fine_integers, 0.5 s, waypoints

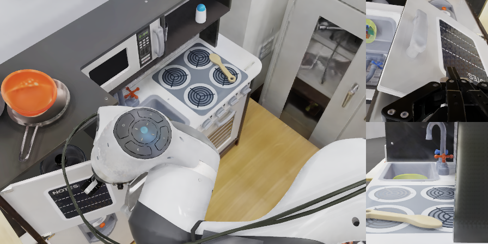R 591 316 325, 43 5 -90, -14 99 -1, 0. Camera 226 446 1031, 40 -40 -82, -71 -71 0
59149,31639,32538,-1868,26893,334,0

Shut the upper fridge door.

63819,30113,32323,-1108,25653,287,21
